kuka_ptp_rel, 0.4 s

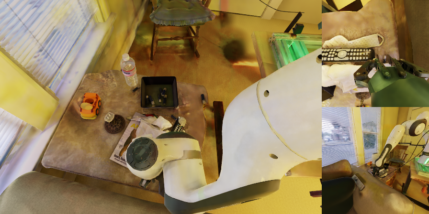R joints 47 71 -15 -89 34 153 33, 532 311 29, -2 -2 -100, 37 93 -2, 36. Camera 496 383 721, 4 -45 -89, -100 -9 0

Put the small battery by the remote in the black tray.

PTP_REL {A1 0.33, A2 0.01, A3 -0.32, A4 0.07, A5 -0.29, A6 -0.21, A7 0.05}
GRIP(36.1)
